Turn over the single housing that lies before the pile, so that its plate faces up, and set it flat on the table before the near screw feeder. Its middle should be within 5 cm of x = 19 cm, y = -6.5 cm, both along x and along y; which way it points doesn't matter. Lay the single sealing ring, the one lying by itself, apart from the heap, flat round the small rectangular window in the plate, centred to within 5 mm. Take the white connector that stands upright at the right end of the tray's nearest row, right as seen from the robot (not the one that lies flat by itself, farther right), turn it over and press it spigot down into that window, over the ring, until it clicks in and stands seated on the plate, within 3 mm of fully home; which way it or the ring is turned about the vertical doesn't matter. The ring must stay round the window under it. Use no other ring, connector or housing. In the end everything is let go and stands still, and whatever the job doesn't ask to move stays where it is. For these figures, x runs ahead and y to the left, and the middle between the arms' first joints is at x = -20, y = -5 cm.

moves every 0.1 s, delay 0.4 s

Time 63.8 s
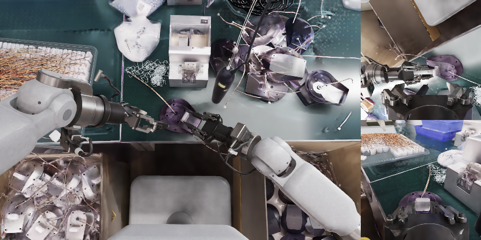C578 R501728302426549546553501585029e623691205 L486690290561579509429549551087e402573227

R501504499
R501504499
R501504499
R501504499
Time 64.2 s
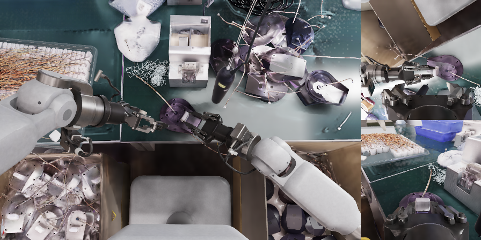C578 R500728303426549546553500585029e624689206 L486690290561579509429549551087e402573227

R501504499
R501504499
R501504499
R501504499
R501504499
R501504499
R501504499
R501501499
R501499499
R501497500
R501495501
R501496501e504492506
R500496501e504492505
R499497500
R499497500
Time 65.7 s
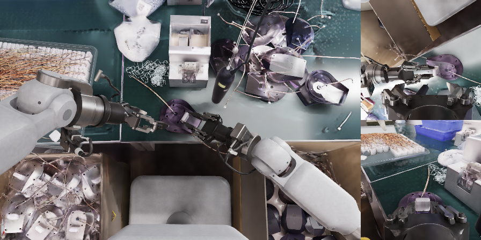C578 R501728302426550545553501585029e624689207 L486690290561579509429549551087e402573227

R499498500
R499498500
R499498500
hold
